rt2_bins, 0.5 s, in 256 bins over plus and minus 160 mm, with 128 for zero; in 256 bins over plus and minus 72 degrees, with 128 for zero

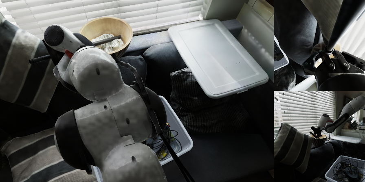R 864 75 519, 62 -13 -78, 79 15 60, 33. Camera 137 4 1179, 51 -16 -85, -31 -95 0

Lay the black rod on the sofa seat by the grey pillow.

0 74 120 191 112 148 135 255
